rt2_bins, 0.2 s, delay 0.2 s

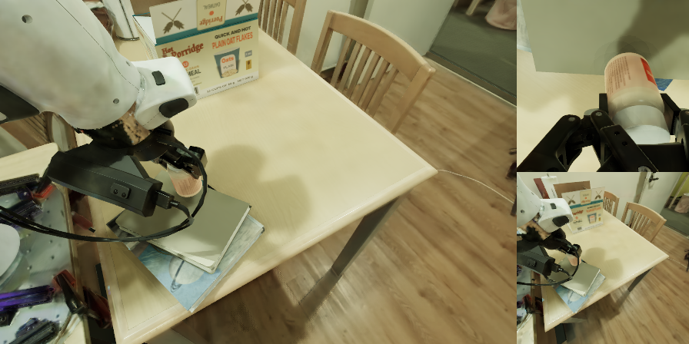R 394 -93 137, 27 19 -94, -63 77 -2, 51. Camera 358 -422 508, 31 54 -78, 87 -50 0

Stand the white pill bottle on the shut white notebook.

0 125 122 124 128 129 125 223
